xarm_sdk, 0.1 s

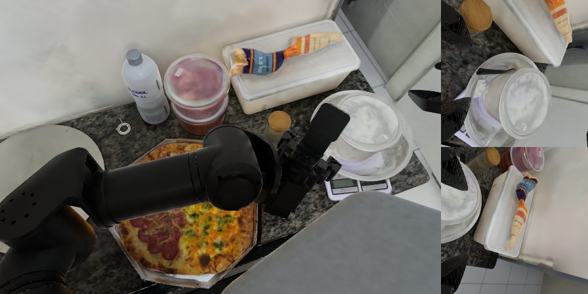R 377 -438 252, 75 31 -58, 38 -92 0, 92. L 344 -224 139, 39 -61 -69, -84 -54 1, 72. Camera 151 62 754, 39 -14 -91, -33 -94 0
right.set_servo_cartesian([377.4, -438.3, 252.3, 179.8, -54.8, 22.8])
right.set_gripper_position(850)
left.set_servo_cartesian([344.5, -223.7, 139.0, 179.5, -46.1, -56.6])
left.set_gripper_position(667)

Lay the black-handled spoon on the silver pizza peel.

left.set_servo_cartesian([349.3, -228.8, 131.1, 179.5, -46.0, -56.6])
left.set_gripper_position(291)
